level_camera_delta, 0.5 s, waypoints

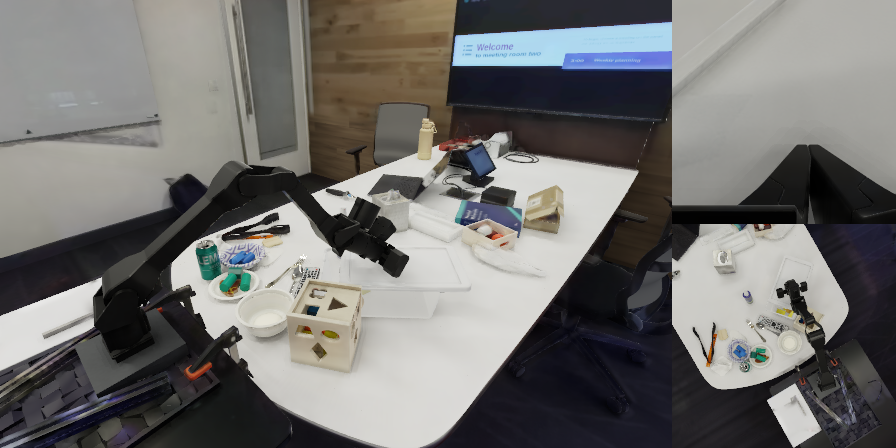R 150 500 790, 71 57 42, 52 -1 -86, 0. Camera 638, -1 45 90, 100 2 0

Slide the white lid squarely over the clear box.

R480503502499500502500
